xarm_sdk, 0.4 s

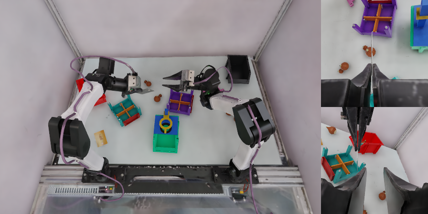R 360 14 266, 5 99 11, 88 -9 46, 26. L 348 132 220, 18 -86 -47, -95 -3 -31, 0. Camera -174 13 968, 50 3 -87, 1 -100 -3
right.set_servo_cartesian([360.1, 14.3, 265.7, 76.4, -61.6, -170.8])
right.set_gripper_position(265)
left.set_servo_cartesian([347.6, 132.0, 220.5, -146.8, -55.5, -116.5])
left.set_gripper_position(4)

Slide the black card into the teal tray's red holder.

right.set_servo_cartesian([356.4, 10.8, 260.3, 76.8, -61.9, -171.0])
right.set_gripper_position(266)
left.set_servo_cartesian([311.5, 182.9, 168.0, -175.2, -40.7, -67.9])
left.set_gripper_position(0)
